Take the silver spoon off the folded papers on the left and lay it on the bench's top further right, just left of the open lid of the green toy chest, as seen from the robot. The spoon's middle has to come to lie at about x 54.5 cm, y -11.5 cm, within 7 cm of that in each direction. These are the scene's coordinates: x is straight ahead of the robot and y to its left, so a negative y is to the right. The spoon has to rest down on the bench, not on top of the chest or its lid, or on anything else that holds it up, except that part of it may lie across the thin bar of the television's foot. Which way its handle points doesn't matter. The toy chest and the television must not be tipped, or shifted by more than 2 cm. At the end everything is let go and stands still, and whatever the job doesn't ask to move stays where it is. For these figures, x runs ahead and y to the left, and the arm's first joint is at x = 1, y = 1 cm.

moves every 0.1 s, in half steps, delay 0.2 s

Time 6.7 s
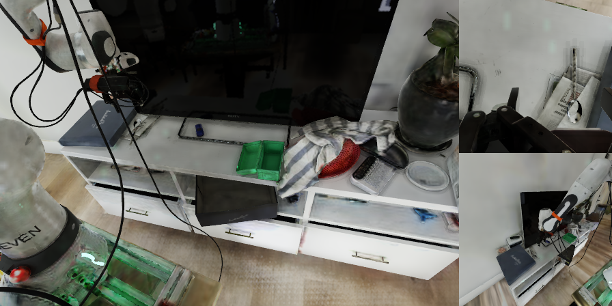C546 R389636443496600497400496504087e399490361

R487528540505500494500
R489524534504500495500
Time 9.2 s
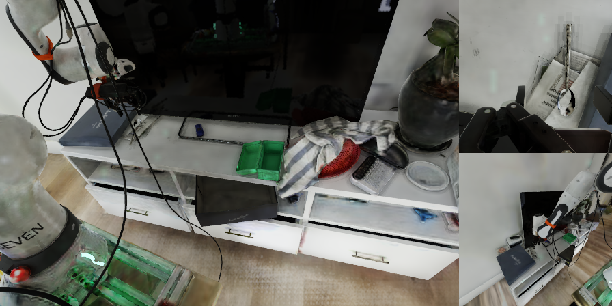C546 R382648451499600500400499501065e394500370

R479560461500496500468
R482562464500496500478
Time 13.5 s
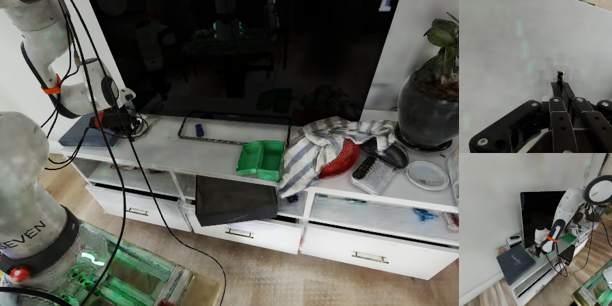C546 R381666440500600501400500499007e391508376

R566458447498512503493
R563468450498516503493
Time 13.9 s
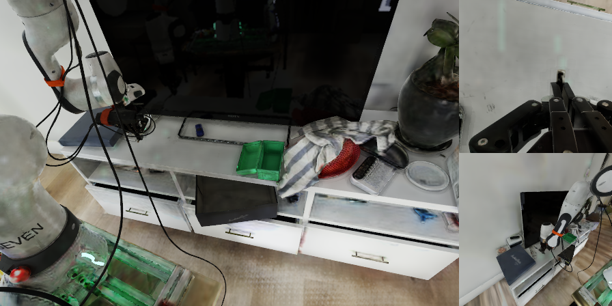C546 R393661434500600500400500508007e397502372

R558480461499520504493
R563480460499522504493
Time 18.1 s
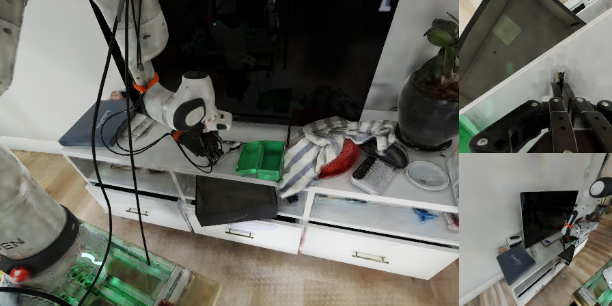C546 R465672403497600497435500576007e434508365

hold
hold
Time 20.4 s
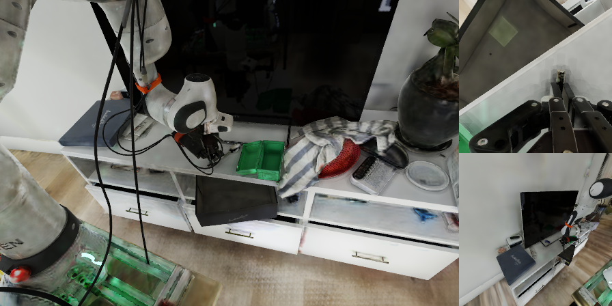C546 R465674404496600498435499576012e435509365

hold
hold
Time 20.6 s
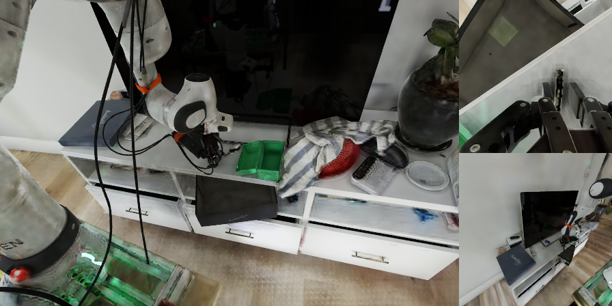C546 R465673404496600498435499576025e435509365

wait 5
R500466500
R500432500
R498384499500500500535
R496342492499500502535
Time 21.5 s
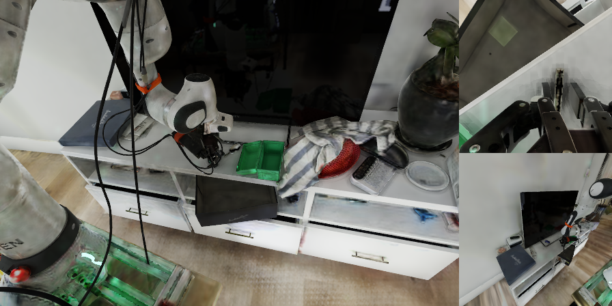C546 R465672404496600498435499576026e435508365

R491316483495500504540
R487352477495500504540
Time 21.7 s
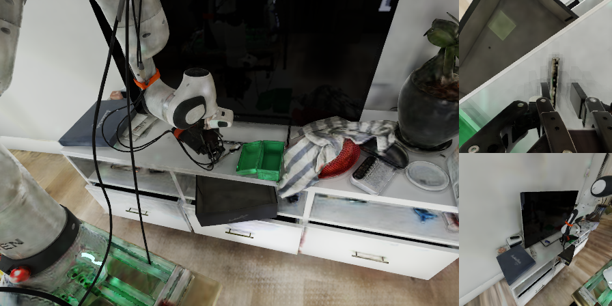C546 R466665406497600500435498576038e433503362

R485350473493500502540
R483400469493500502531
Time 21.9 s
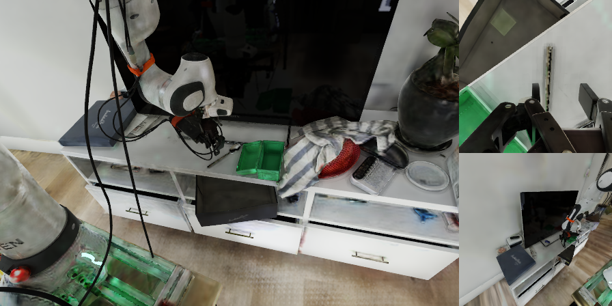C546 R467656407497600500435498576051e430497358

R485436471493500502522
R488466473493500502513
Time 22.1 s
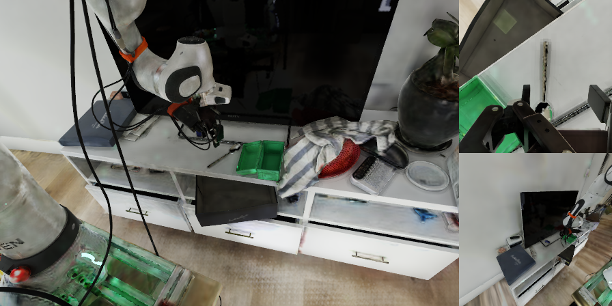C546 R466647407496600500435497576069e427490354

R491484476493500502500
R494490478493500502500
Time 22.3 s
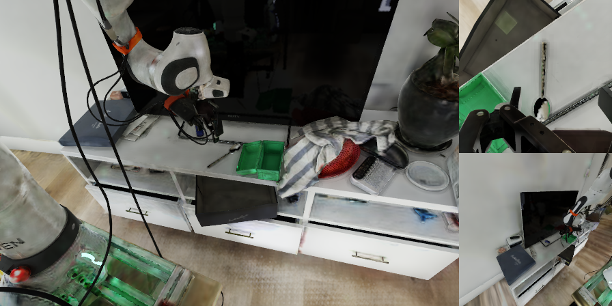C546 R466642406496600500435497576087e425487351

R495488481493500502500
R498488486
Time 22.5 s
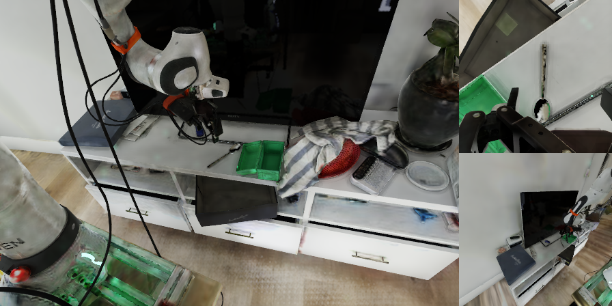C546 R465642406496600500435497576087e424487350

R499486492
R499490494
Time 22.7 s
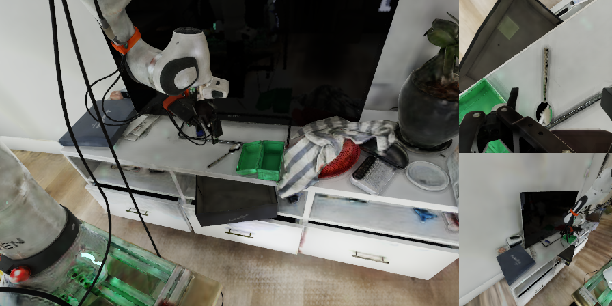C546 R465642404495600498435498576087e424486350

R500494497
hold
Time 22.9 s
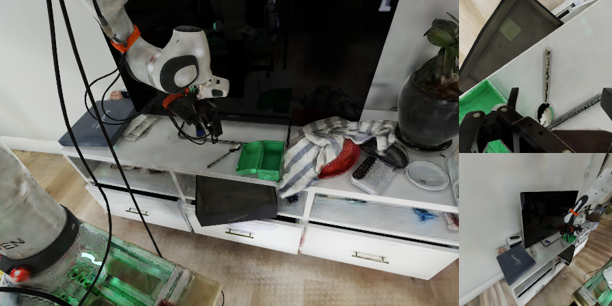C546 R465641404495600498435498576087e424486350

hold
hold
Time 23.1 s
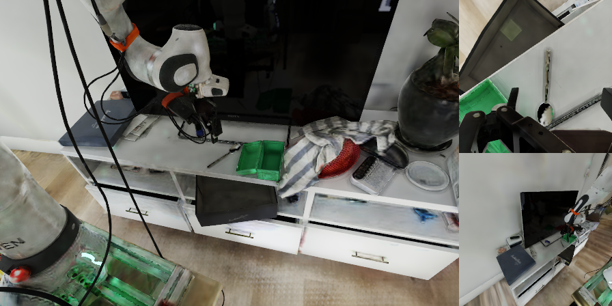C546 R465640404495600497434499575087e423485349

hold
hold
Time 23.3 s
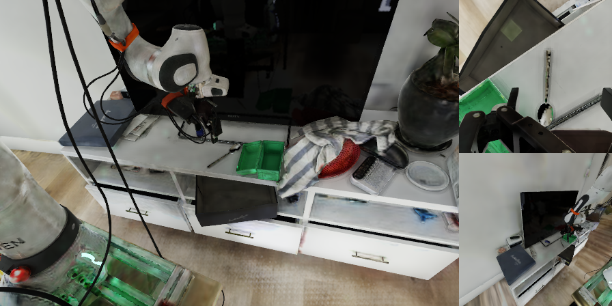C546 R465640403495600497434499575087e423485349

hold
hold
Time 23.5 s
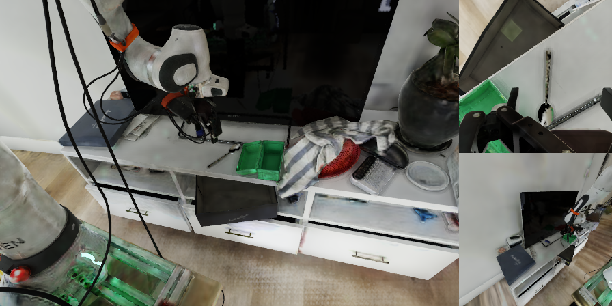C546 R465640403495600497435499576087e423485349

hold
hold
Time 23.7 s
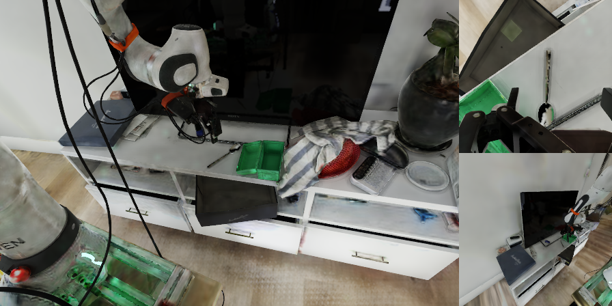C546 R465640403495600497435499576087e423485349

hold
hold
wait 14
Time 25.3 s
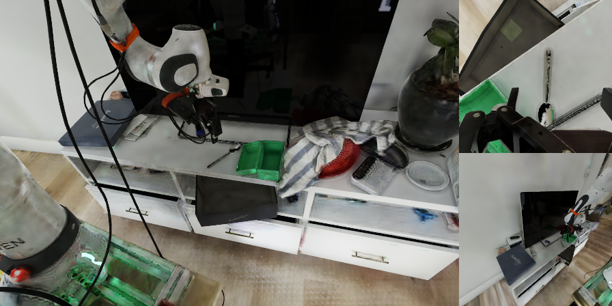C546 R465640404495600497435499576087e424485349

done
